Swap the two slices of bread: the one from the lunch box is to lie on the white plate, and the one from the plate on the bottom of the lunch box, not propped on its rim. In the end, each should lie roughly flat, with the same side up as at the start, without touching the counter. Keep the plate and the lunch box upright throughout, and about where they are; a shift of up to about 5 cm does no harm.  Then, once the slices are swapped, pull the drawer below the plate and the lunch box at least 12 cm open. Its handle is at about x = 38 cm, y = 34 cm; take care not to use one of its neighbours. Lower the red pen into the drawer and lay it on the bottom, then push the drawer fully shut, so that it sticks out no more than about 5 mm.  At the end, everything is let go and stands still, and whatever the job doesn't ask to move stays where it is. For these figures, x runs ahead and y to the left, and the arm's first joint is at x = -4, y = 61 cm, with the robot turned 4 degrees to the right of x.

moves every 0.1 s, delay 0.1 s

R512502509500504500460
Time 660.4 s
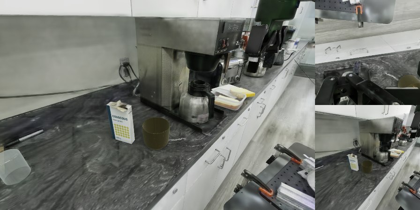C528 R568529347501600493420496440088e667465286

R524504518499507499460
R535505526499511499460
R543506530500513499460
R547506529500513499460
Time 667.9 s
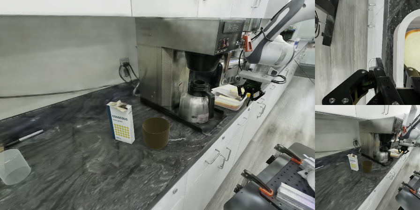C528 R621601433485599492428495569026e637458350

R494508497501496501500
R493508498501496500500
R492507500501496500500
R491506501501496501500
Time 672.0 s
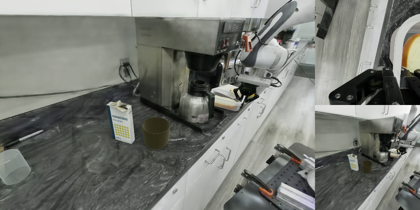C528 R616604434486599492417492555006e635460353

R497503516498476499495
R498504517498476499495
R499504519498476499495
R499504520497476499495
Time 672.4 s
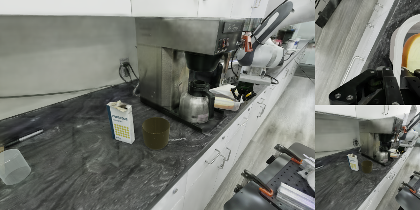C528 R615604436488599490406492534006e634461355

R500504521497475499495
R501504522497475499495
R501505522498476499495
R501505522498476499495
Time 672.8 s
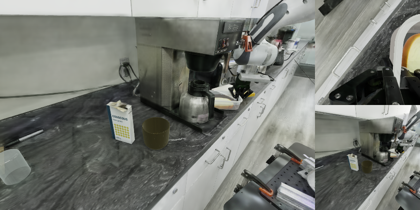C528 R614604441491599487401493511006e633463358

R501505521497476499495
R500505521497475499495
R500505519497475499495
R499505518497475499495
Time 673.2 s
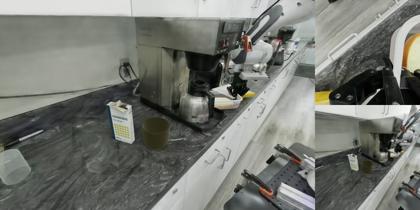C528 R614604447495599486401493486006e632465363

R498506517497475499495
R497505516496475499495
R496506514496475499495
R495506513497475499495
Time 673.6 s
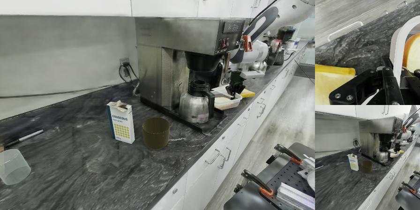C528 R613603451499599486407494463006e631467366

R494506512497477499495
R494506510497478499495
R496506508497482498495
R496506508497482498495
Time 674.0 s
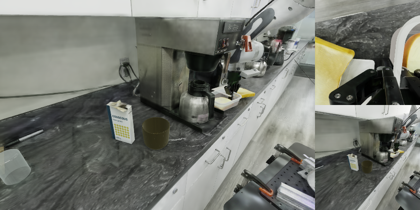C528 R611603454502599486418494444006e630469368

R496506508497482498495
R496506507497483499495
R498506506497488499495
R500506504497493499495
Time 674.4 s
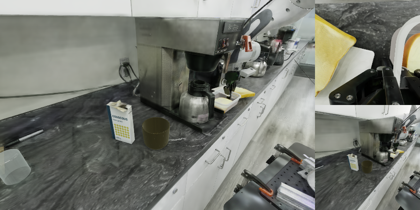C528 R609603456505599487428494431006e630470369

R502506504497496499495
R503505503497498498495
R503505503497498498495
R503505504498498498495
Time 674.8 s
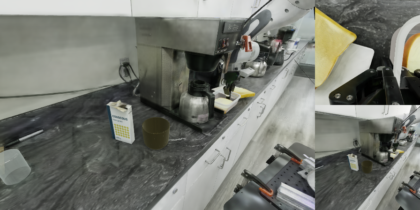C528 R609604456505599486430494429006e629470370

R502504504
R502504504
R502503503
R502502501
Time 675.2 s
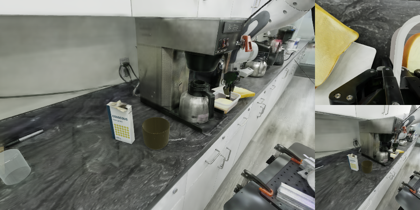C528 R609604457507599484431493428006e629471371

R502502500
R501502499
R501502499
R501501499
R501501499
R501501499
R501501499
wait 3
R501501499500501500540
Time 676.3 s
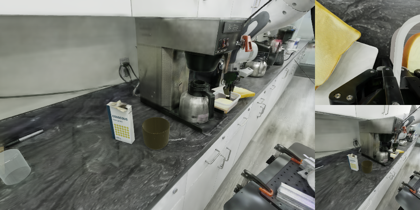C528 R609605457507599484431493428006e629472372

R501501499500501500540
R500501499500501500540
R498498500501501501540
R496497500500501501532
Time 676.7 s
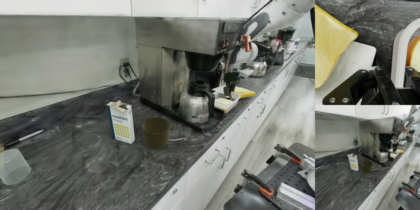C528 R610606457508598484431494427025e629472372

R496497500501501501524
R496496500501501501515
R496496500501501501507
R497496500
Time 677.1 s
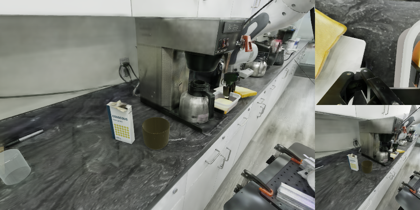C528 R610606457508598484431494428058e629472372

R497496499
R497496499
R497497499
R498497498
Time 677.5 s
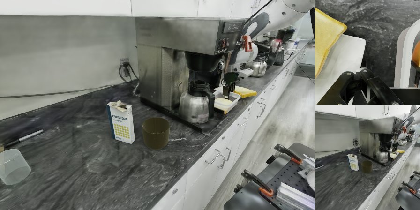C528 R610606457507599485431494428058e629472372

R499498498
R500499498
R500502498502501503500
R500503498504502506500
